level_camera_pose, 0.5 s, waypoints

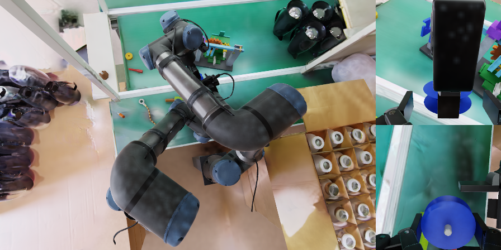R 116 828 365, 45 80 -40, 29 -56 -78, 61. L 121 820 356, -26 60 76, 83 -25 49, 82. Camera 994, 8 99 15, 100 -8 0
R529707341545580460529444422061 L530705339474560576583475549082

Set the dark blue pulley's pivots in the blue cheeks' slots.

R529707341545580460530445422021 L529707341474560576583475549081
